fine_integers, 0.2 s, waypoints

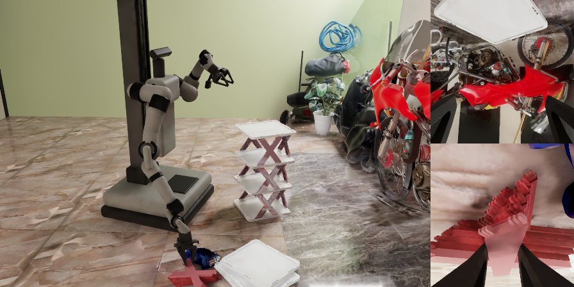R 333 -458 62, 29 -35 -89, 76 65 0, 29. L 280 254 722, 80 -1 -60, 0 100 -1, 89. Camera 908 -1721 1124, -32 88 -34, 94 34 0
33257,-45849,6155,11346,24540,-2726,2881,27986,25376,72188,-103,22203,-147,8917

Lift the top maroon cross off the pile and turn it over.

33320,-45852,6202,11346,24539,-2725,0,28023,25470,72382,-99,22202,-146,8917
